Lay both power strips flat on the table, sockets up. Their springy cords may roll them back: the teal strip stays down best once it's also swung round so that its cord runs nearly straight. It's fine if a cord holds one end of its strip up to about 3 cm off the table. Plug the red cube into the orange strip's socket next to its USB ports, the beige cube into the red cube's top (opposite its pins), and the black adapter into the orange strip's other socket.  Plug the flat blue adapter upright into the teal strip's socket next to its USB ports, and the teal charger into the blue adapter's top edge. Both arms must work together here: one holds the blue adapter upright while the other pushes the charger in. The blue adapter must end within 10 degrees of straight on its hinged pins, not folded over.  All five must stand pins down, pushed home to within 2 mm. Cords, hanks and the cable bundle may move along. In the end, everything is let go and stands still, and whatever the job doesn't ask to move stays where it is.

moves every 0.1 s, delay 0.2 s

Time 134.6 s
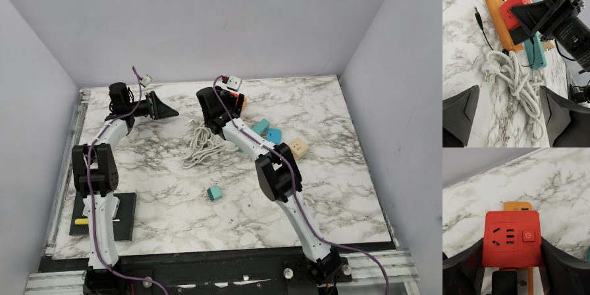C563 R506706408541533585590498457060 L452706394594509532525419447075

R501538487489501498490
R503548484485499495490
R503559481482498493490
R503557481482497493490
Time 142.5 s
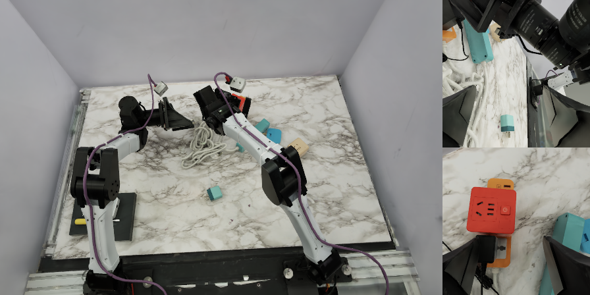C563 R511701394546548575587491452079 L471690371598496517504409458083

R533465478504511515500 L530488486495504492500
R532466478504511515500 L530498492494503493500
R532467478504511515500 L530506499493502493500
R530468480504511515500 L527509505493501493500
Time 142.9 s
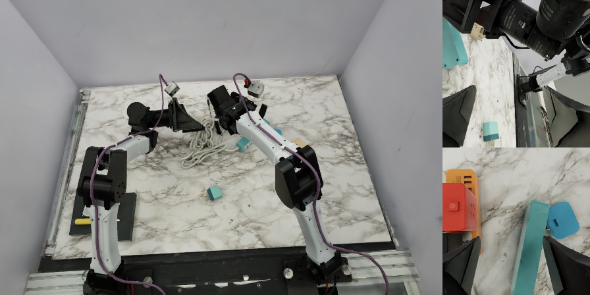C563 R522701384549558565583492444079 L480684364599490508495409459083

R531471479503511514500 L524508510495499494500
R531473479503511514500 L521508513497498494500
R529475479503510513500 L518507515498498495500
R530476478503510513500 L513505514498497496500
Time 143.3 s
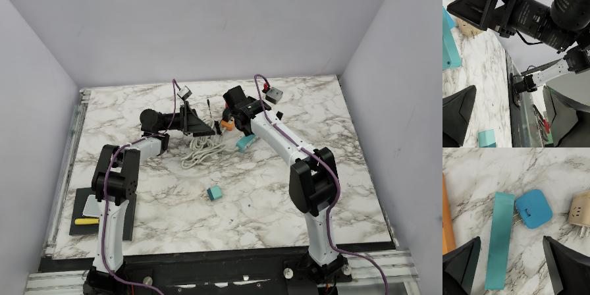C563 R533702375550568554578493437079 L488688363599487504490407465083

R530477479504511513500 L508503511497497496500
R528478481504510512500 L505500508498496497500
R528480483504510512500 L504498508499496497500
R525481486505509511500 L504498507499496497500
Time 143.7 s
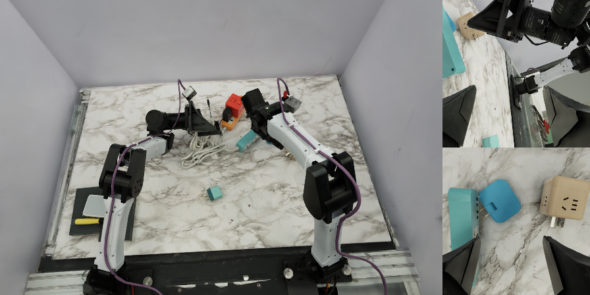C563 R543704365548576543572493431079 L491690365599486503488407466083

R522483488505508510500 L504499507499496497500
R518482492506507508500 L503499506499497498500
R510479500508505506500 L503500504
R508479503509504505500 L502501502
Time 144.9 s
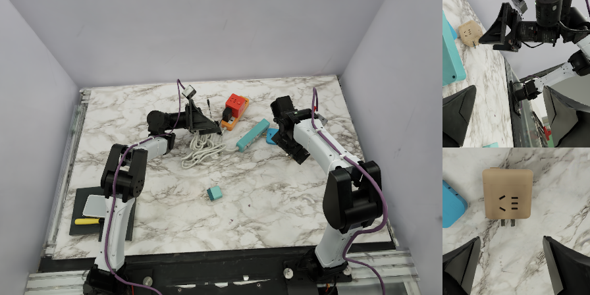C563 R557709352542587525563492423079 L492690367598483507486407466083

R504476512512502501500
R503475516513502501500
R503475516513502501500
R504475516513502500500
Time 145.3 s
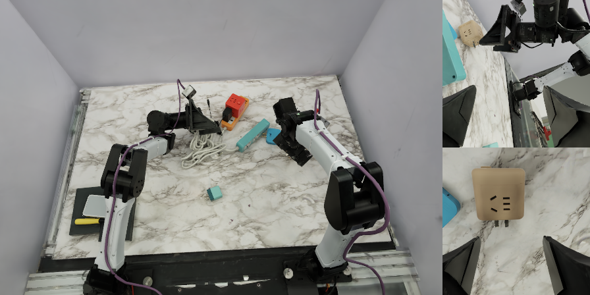C563 R558710350541588523562491422079 L492690367598483507487407466083

R504475516513502500500
R504477515512502500500
R503483512509501500500
R503492508505501499500
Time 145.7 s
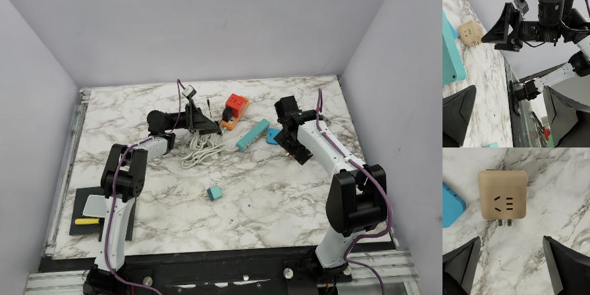C563 R558707352540588527562496421079 L492690367598483507487407466083

R502498505
R502500503
R502500502
hold
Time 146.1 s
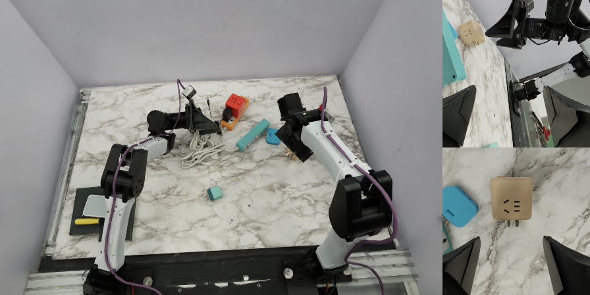C563 R558703354539586532561502421079 L492690367598483507487407466083

hold
hold
hold
hold
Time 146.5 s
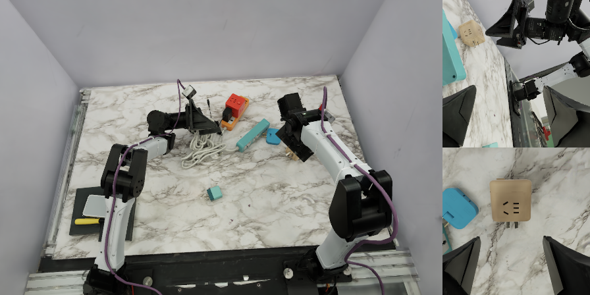C563 R559703354540586532561501421079 L492690367598483507487407466083

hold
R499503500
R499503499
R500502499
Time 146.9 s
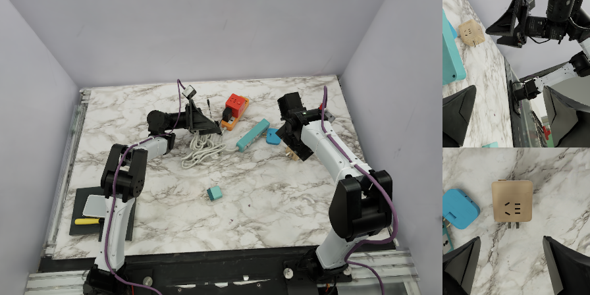C563 R559703354540585533561502421079 L492690367598483507487407466083

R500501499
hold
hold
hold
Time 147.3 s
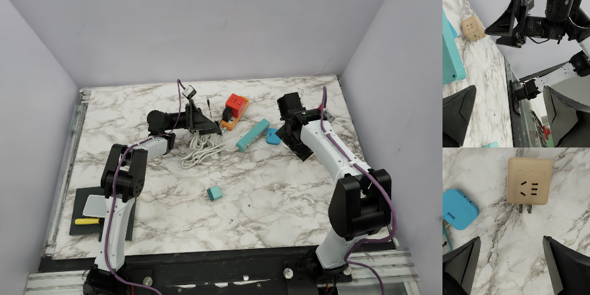C563 R558703354541585532561501421079 L492690367598484507487407466083

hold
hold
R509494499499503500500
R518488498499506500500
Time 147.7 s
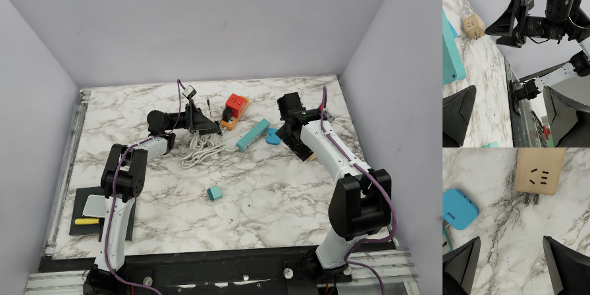C563 R558703354541585532561501421079 L492690367598484507487407466083

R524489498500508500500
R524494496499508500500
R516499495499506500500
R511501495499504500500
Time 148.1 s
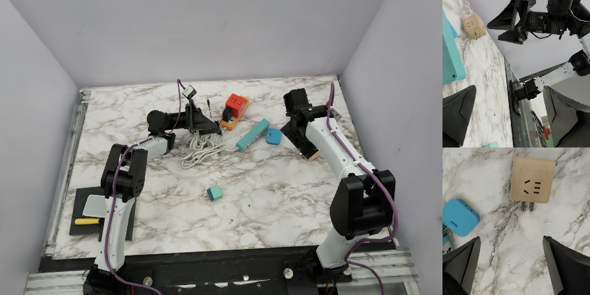C563 R563701355542585531556502417079 L492690367598484507487407466083

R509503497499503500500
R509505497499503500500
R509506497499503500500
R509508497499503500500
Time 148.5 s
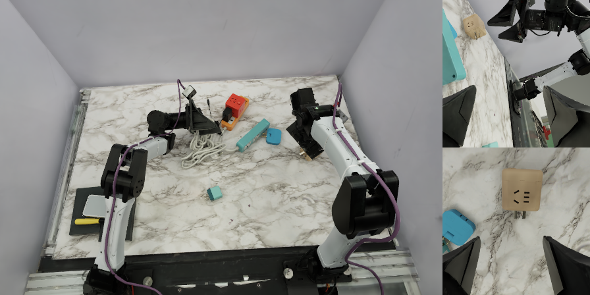C563 R567701355543586528553502415079 L492690367598484507487407466083

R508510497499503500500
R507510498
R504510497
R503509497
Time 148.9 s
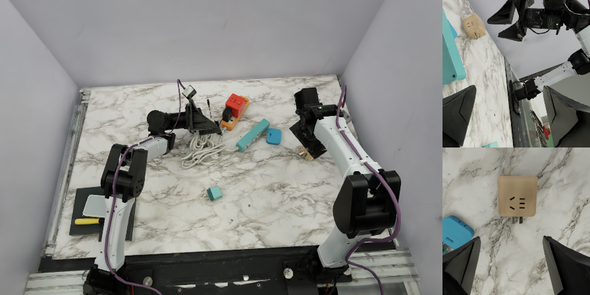C563 R570701355544586527550502413079 L492690367598484507487407466083

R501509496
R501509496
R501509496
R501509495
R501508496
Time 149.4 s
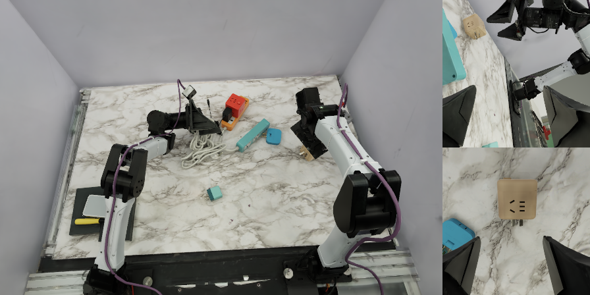C563 R570701356544585527549502413079 L492690367598484507487407466083

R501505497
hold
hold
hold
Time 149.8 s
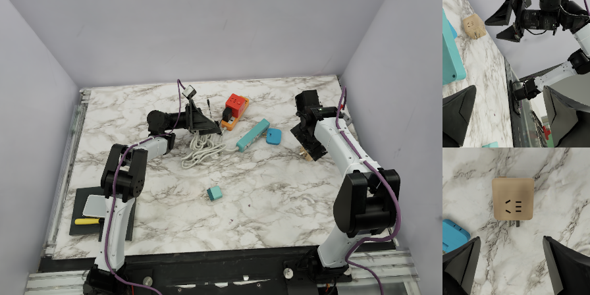C563 R571704354544586526549501413079 L492690367598484507487407466083

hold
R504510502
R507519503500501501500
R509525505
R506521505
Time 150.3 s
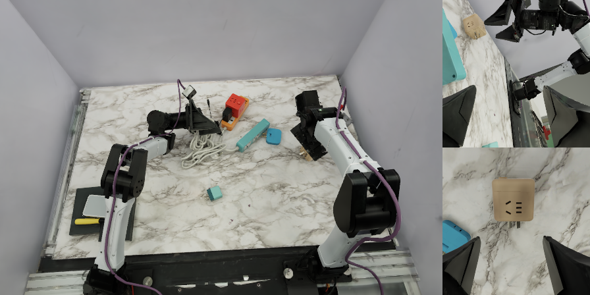C563 R571705354545586526549501413079 L492690367598484507487407466083

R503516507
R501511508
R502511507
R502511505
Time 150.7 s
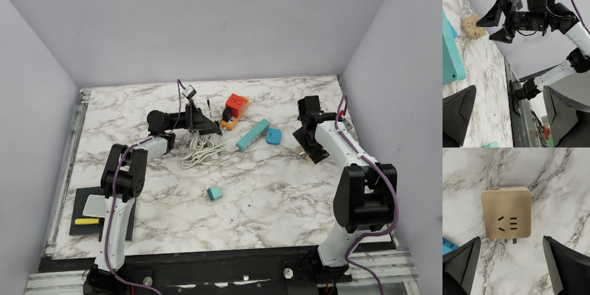C563 R574711355545586524546501411079 L492690367598484507487407466083

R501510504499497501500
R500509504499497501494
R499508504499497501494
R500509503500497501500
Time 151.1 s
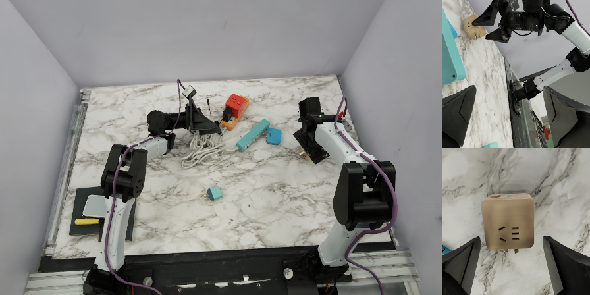C563 R575714356546585524546501411079 L492690367598484507487407466083

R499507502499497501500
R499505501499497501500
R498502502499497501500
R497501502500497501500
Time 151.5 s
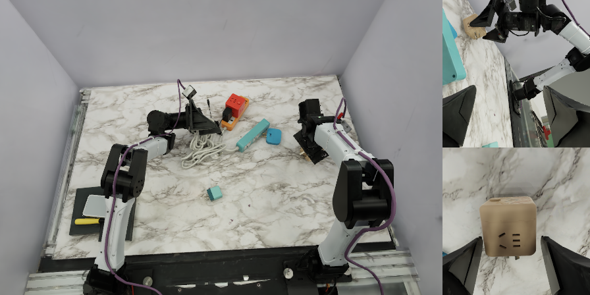C563 R576717357546585524546501411074 L492690367598484507487407466083

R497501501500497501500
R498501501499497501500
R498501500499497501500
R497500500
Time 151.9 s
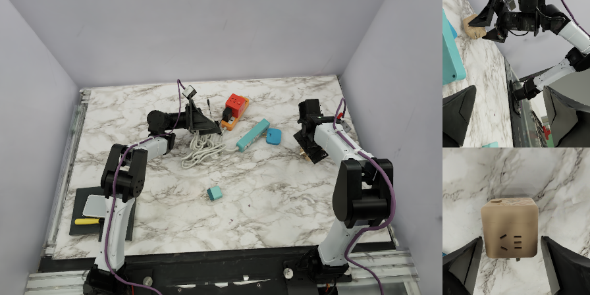C563 R576717357546585525546501411074 L492690367598484507487407466083

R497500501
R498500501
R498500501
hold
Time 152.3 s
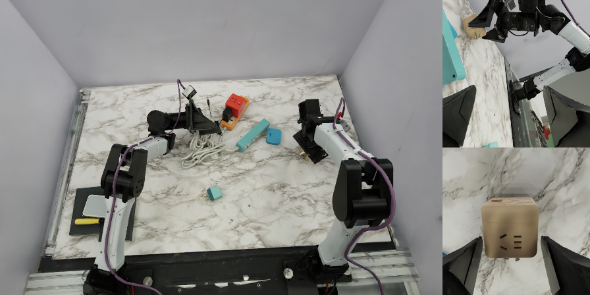C563 R576717357545586525548500412074 L492690367598484507487407466083

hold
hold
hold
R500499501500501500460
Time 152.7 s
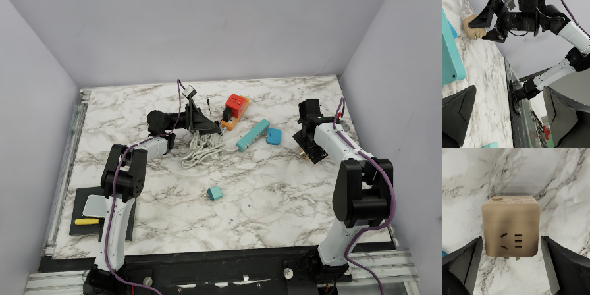C563 R575717357544586525549501413074 L492690367598484507487407466083

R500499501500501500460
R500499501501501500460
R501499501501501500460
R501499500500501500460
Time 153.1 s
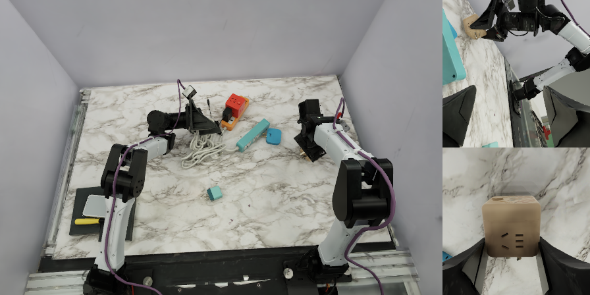C563 R575717357544586525549500413057 L492690367598484507487407466083

R500499500500501500460
R499484501501500501490
R499469500
R499465501
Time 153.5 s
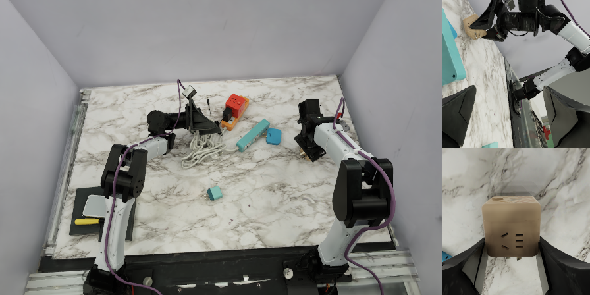C563 R575717357544586525549500413057 L492690367598484507487407466083

R493464503505496504490
R486467501507492507490
R478469501510487511490
R472468503513483514490
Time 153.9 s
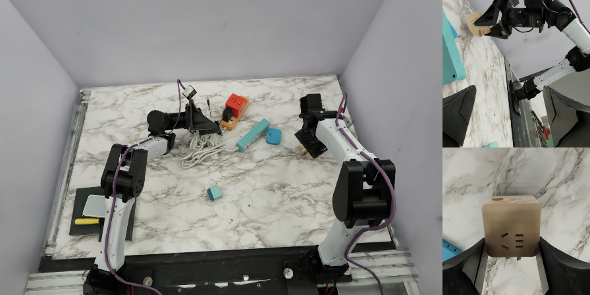C563 R574712358542587525549501413057 L492690367598484507487407466083

R469473503515481515490
R467477506515480516490
R466479509516479517490
R465477511517478517490
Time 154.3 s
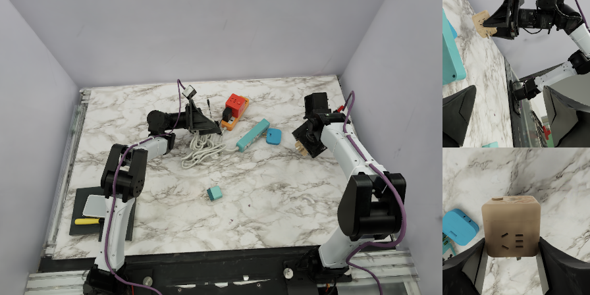C563 R567706357527589536558515420058 L492690367598484507487407466083

R465476512519478517490
R464474512520478517490
R464473513521478517490
R464472513521478518490
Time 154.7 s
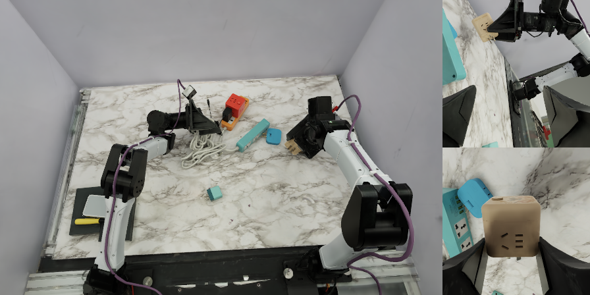C563 R558704358505588546567531433058 L492690367598484507487407466083

R463472513521478518490
R463471513521478518490
R462470512522478518490
R461469511523477519490
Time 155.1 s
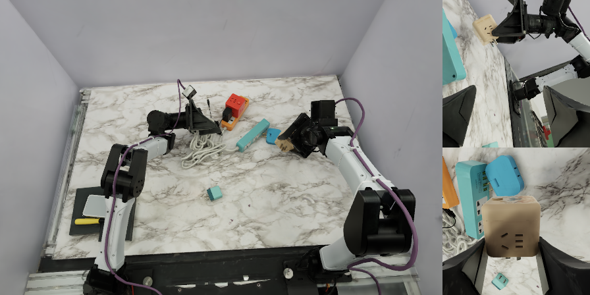C563 R550702359483582554570549448058 L492690367598484507487407466083

R462469510523477519490
R462467510524477519490
R461467510524477519490
R461470509523477520490
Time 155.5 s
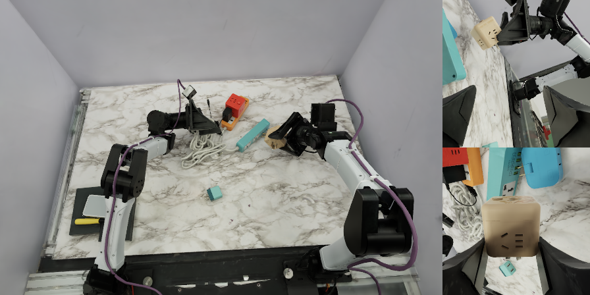C563 R540699360461572558567565465058 L492690367598484507487407466083

R461473507522476520490
R461477506522476520490
R461477503521476520490
R459475502522475520490
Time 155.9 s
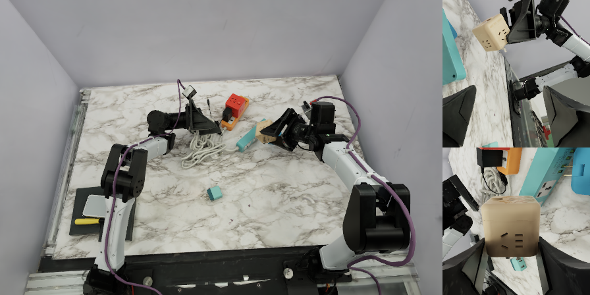C563 R531695363441555559559579485058 L492690367598484507487407466083

R458473500522475521490
R458473498522475521490
R468475495518480516490
R472475494517481515490
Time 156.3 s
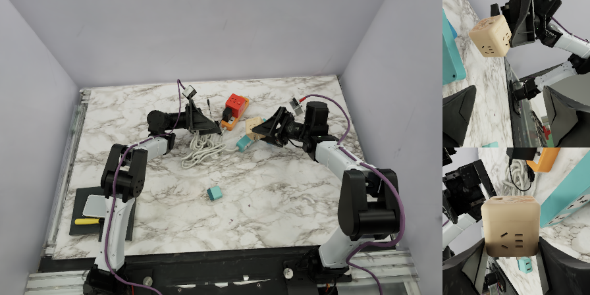C563 R522694366424537553546589504058 L492690367598484507487407466083

R475475493516483513490
R476477493515483513490
R478480492513485511490
R481480492513486510490
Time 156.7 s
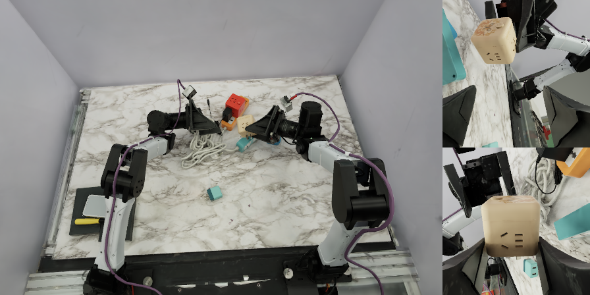C563 R516692366414522546533593517058 L492690367598484507487407466083

R483479493514488509490
R484480494514488508490
R484481494513488508490
R484481494513488507490
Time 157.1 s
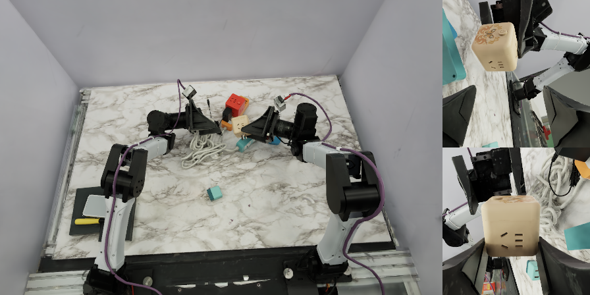C563 R511691366409513540524594523058 L492690367598484507487407466083

R487480495512490506490
R490478495512492504490
R493478495511493503490
R494479495510494502490
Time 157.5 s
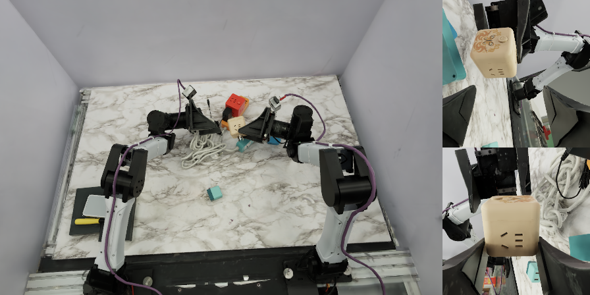C563 R509692365407507535517595526058 L492690367598484507487407466083

R495481495509495502490
R495483496509495502490
R495484496508496501490
R496487497507497501490
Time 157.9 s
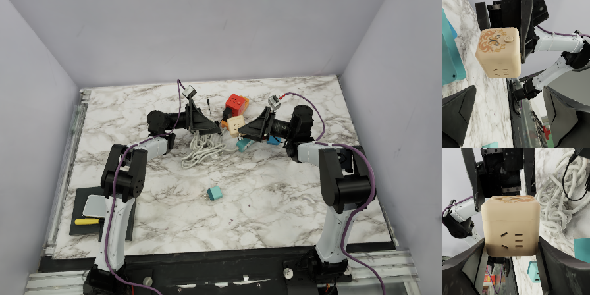C563 R508690365406505534515594529058 L492690367598484507487407466083

R498492498504498500490
R500495499
R501497500
R501497501
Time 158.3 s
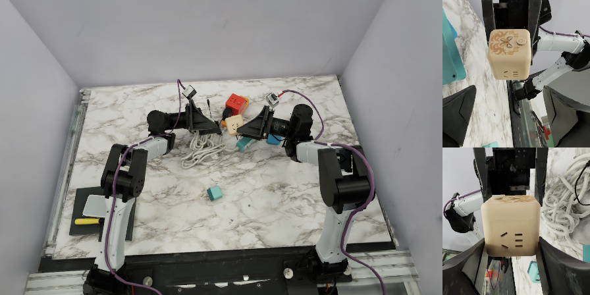C563 R507687364405502530513593535058 L492690367598484507487407466083

R501498501
R501498501
R501498501
R501498501
R501498501
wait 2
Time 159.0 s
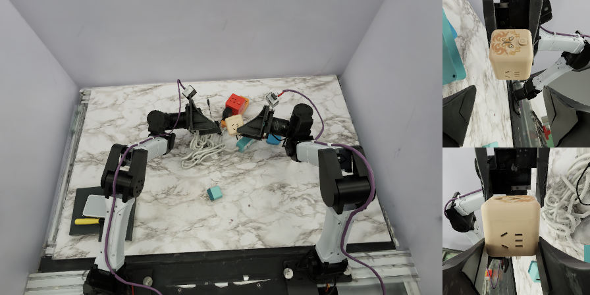C563 R507687364404502530513593536058 L492690367598484507487407466083

hold
hold
hold
hold
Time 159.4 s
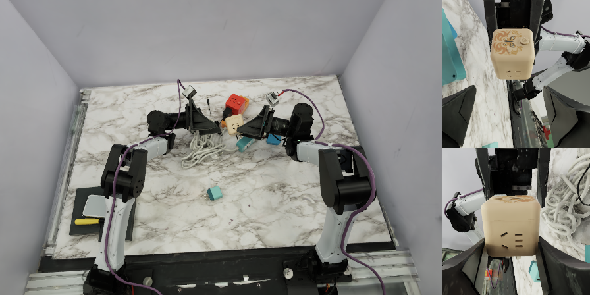C563 R507687364404502530513593536058 L492690367598484507487407466083

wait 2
L512497502
L521496503
L528494504499501500500
L524495504
L522499505497499500500
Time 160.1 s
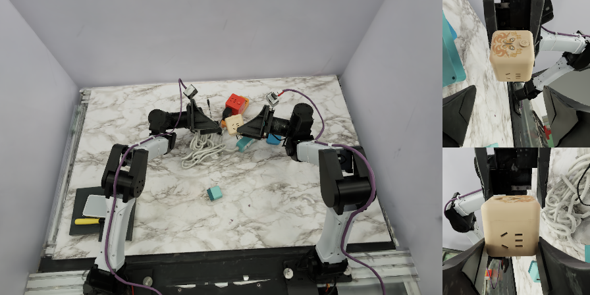C563 R507687364404502530513592536058 L494689367599484505487407465083

L517502506496498500500
L516502507497497500500
L515501507497497499500
L514500505498498499500
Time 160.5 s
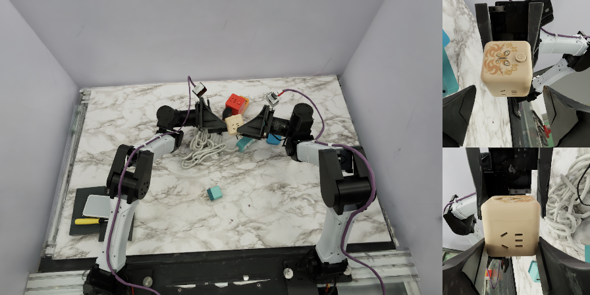C563 R507687364404502530513592536058 L500688367599484503486407465083

L514500505498498499490
L513500505498498500490
L513499505498498500492
L512499504
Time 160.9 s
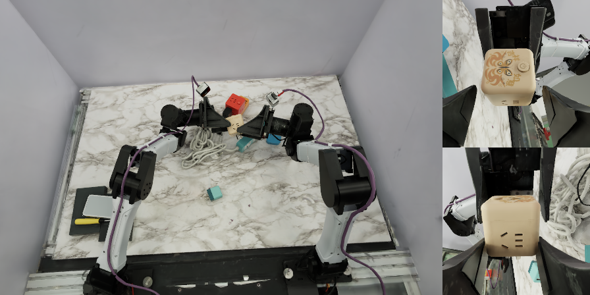C563 R507687364404502530513592536058 L503687367599484504486407466078

L509499504
L507501504
L505501504
L504501505
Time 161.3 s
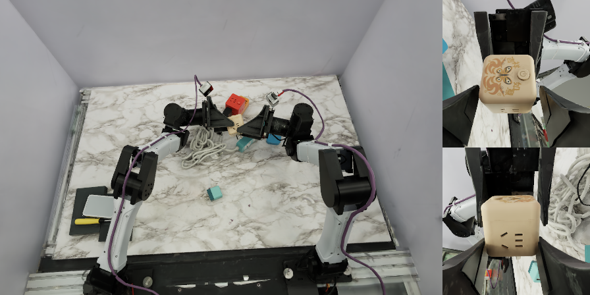C563 R507687364404502530513592536058 L505687367599484504486407466074

L504500504
L504500504
L503501503
L503501502
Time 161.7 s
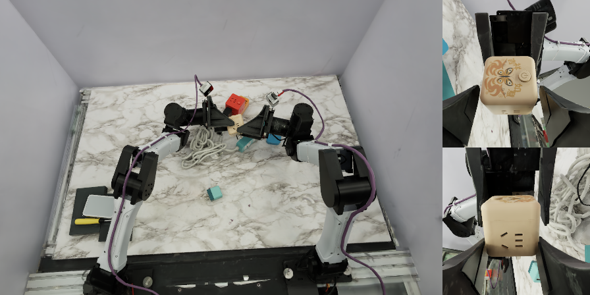C563 R507687364404502530513592536058 L506687368599484505486407466074

hold
hold
hold
hold
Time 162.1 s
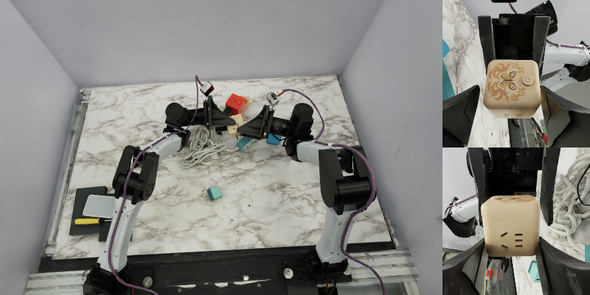C563 R507687364404502530513592536058 L507688369598484506486406467074

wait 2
L499499499501500500460
L499499499501500500460
L499499499500500500460
L499501499500500500460
